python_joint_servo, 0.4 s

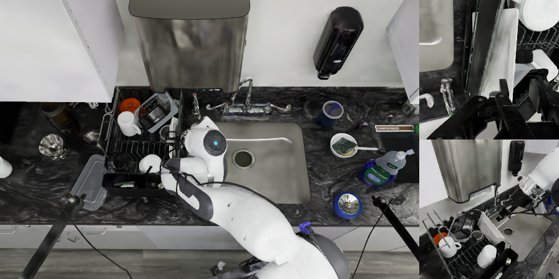R joints 10 1 4 -130 26 164 3, 633 155 280, 52 25 -82, 11 93 35, 32. Camera 95 193 1330, 43 -13 -89, -29 -96 0
arm.servo_j([0.181, 0.012, 0.069, -2.268, 0.455, 2.863, 0.045])
arm.gripper.move(0.032)

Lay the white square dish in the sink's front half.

arm.servo_j([0.196, 0.034, 0.058, -2.251, 0.467, 2.866, 0.040])
